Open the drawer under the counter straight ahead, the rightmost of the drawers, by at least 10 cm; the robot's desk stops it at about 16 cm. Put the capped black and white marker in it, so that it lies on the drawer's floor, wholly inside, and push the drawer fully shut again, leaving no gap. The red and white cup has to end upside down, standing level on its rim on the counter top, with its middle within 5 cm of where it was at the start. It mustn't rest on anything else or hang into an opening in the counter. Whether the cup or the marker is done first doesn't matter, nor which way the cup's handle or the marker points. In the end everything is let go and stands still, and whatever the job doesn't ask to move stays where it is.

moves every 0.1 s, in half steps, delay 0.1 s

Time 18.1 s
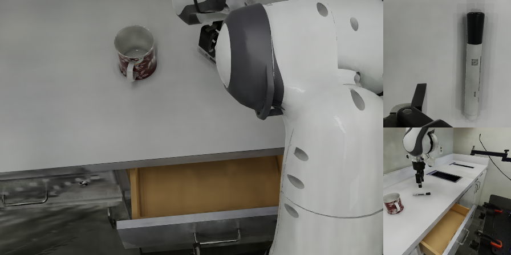C562 R520746435499600500428500431086e535617337

R506598481501492498460
R506616487501492498466
R505604497502492499475
R507586504504492499484
R507554512504494499487
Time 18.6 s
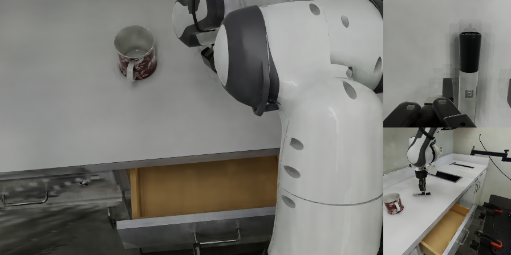C562 R520760431499600498429498430046e534621340

R507532517504494499494
R507516517504494499486
R506510516505492497490
R504510514505492497493
R505512512504492499500
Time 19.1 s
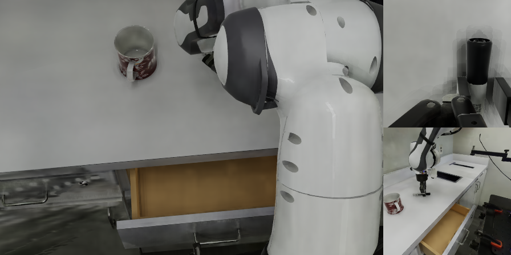C562 R520764431499600498429498430026e535624342

R503512509504494499500
R503512509502494499500
R505510506
R505508504
R504508501
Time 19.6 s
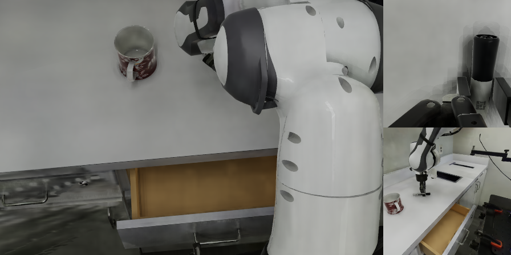C562 R520765432500600500431499428027e535625343

R504508501
R502508499500500500474
R502508499500502500474
R501508496500502500477
R498508493498500499484
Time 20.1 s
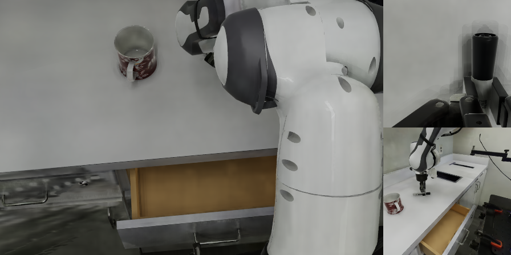C562 R521764433500600501431500428016e535625343

R498508493498500499484
R498508493498500499484
R498508493
R498508493
R498508493
R498508493
R497470476
R497432460498498499490
R499430406500492500490
R499428356500486500490
R499436314502482501490
